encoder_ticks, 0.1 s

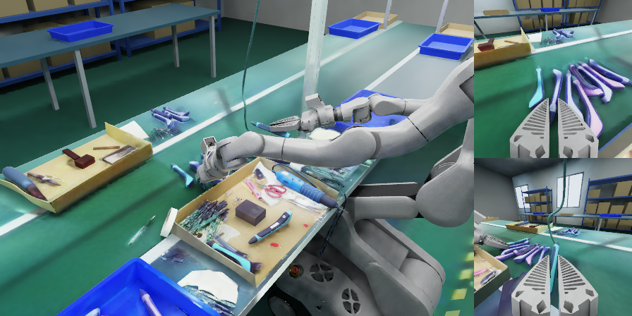R joints -72 -25 -38 -103 32 -24 -14, 667 34 101, 85 43 -31, 45 -89 0, 18. L joints 47 26 -1 -46 14 29 -52, 740 383 12, 64 -30 -71, -42 -91 0, 19. Camera -33 1182 792, 52 -67 -53, -79 -61 0
1234,1767,1615,880,2411,1774,1886,18,2578,2348,2039,1520,2202,2376,1461,19

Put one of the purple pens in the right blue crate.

1234,1767,1615,880,2411,1774,1886,0,2587,2350,2036,1483,2204,2406,1452,0
